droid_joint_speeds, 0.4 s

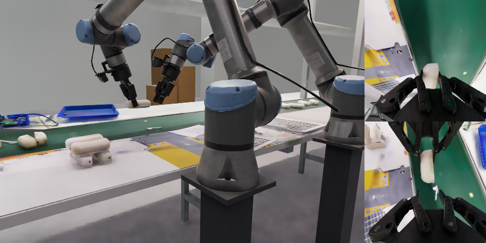R joints -48 -123 -89 -35 107 -36, 600 151 127, 8 46 -88, 99 -17 0, 56. L joints -74 -113 -94 -72 72 -65, 613 262 123, -5 -33 -94, 99 -13 0, 38. Camera -425 738 275, 80 -56 -20, -58 -82 0

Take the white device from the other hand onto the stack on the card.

[0.00, 0.00, 0.00, 0.00, 0.00, 0.00, 0.36, 0.70, 0.53, -0.65, 0.33, -0.02, -0.65, 1.00]
